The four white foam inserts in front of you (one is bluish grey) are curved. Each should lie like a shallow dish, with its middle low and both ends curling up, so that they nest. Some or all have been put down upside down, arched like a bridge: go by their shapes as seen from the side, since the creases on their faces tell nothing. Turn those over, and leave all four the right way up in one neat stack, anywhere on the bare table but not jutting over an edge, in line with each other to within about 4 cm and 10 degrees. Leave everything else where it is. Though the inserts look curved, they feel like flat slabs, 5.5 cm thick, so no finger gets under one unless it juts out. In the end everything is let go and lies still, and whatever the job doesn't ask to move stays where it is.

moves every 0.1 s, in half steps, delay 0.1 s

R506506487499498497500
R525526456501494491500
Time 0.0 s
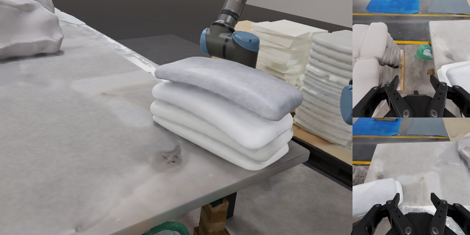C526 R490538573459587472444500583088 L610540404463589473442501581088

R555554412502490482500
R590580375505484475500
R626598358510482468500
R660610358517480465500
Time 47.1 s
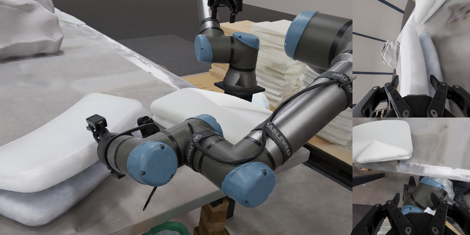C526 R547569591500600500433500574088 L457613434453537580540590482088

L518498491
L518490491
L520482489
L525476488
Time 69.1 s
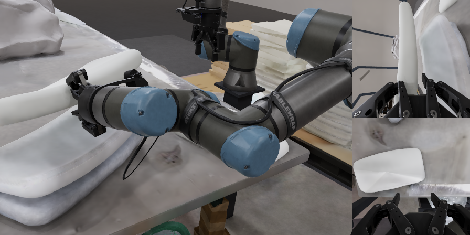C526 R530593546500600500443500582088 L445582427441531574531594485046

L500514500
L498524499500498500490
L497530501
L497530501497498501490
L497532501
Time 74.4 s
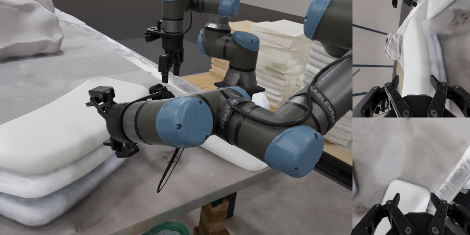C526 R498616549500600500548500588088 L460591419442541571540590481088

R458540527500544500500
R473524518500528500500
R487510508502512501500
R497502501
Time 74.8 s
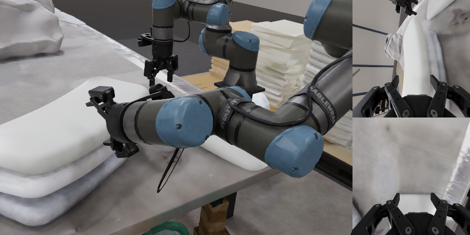C526 R491623553500600500569500573088 L460591419442541571540590481088

hold
hold
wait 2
R501512498
R505524496
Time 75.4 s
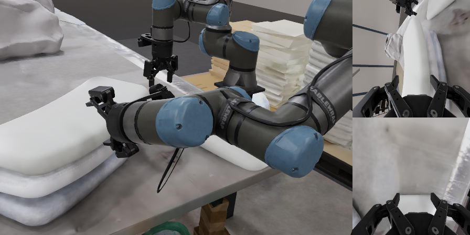C526 R491623553500600500569500572088 L460591419442541571540590481088

R508534496
R508532496
R505532496
R505532496
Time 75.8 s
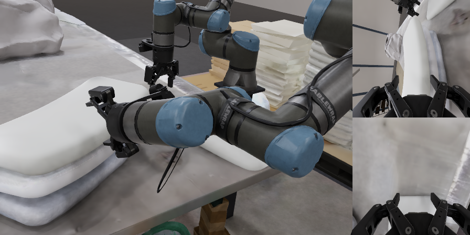C526 R492628552499600500569500572088 L460591419442541571540590481088

R505534496
R507532497
R511528491
R516522487
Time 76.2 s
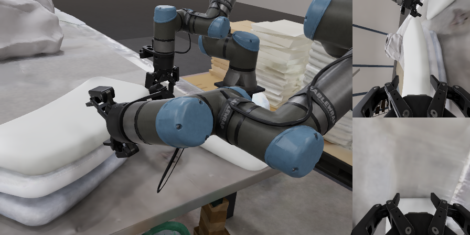C526 R493634551499600500569500572088 L460591419442541571540590481088

R520522482
R516518487
R520512485
R522504481
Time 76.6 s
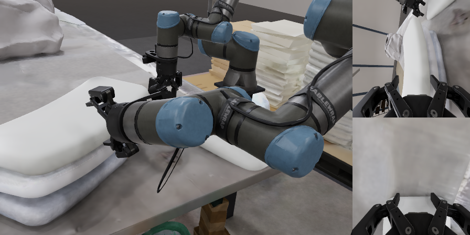C526 R496637548500600500569500572088 L460591419442541571540590481088

R525502478
R522500479
R524500480
R525500478
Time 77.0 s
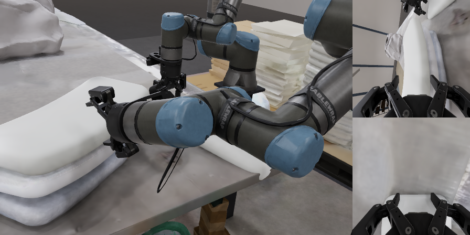C526 R499638545500600500569500572088 L460591419442541571540590481088

R525500478
R522500479
R522500479
R523500477
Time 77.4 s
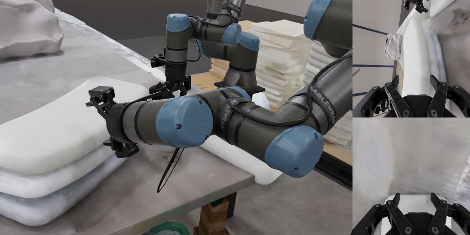C526 R504638541500600500569500572088 L460591419442541571540590481088

R525500478
R523500477
R522500479
R523500477
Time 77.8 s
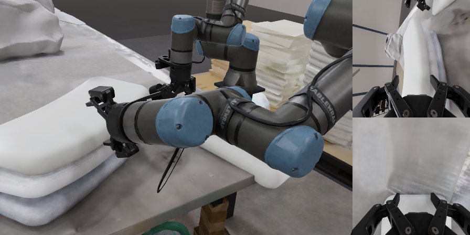C526 R508638537500600500569500572088 L460591419442541571540590481088

R525500478
R523500477
R523500477
R523500477
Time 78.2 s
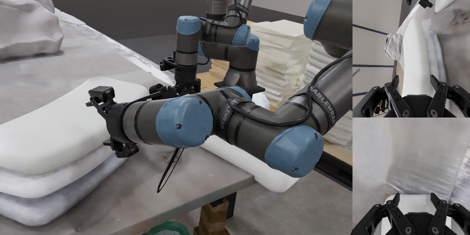C526 R513638533500600500569500572088 L460591419442541571540590481088

R523500477
R522500479
R523500477
R523500477
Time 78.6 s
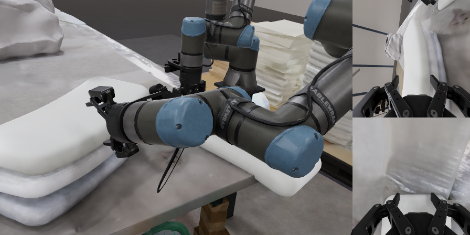C526 R517638529500600500569500572088 L460591419442541571540590481088

R523500477
R522500479
R524500480
R523500477
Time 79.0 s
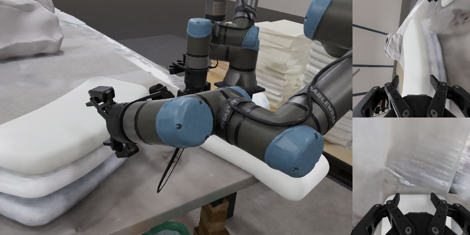C526 R521638525499600500569500572088 L460591419442541571540590481088

R523500477
R523500477
R524502480
R525502478
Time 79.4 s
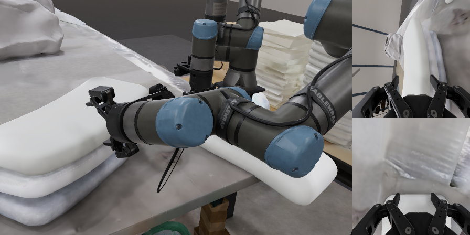C526 R525638520499600500569500572088 L460591419442541571540590481088

R523500477
R523500477
R508490491
R498480503
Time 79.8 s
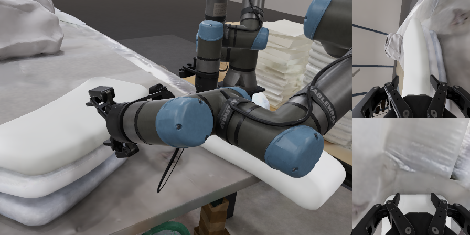C526 R529638517499600500569500572088 L460591419442541571540590481088

R488470511
R489474509
R491474506
R495472504
